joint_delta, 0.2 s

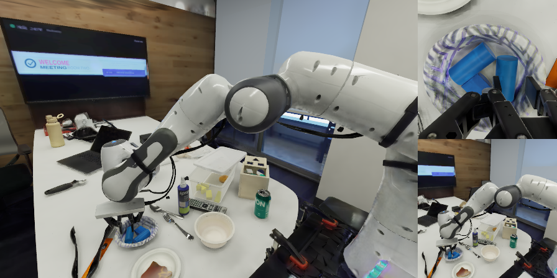R joints 27 72 6 -65 -8 137 57, 635 377 55, 0 0 -100, 40 92 0, 35. Camera 43 505 609, 71 -62 -34, -65 -76 3

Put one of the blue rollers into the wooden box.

R490478506456489522430537
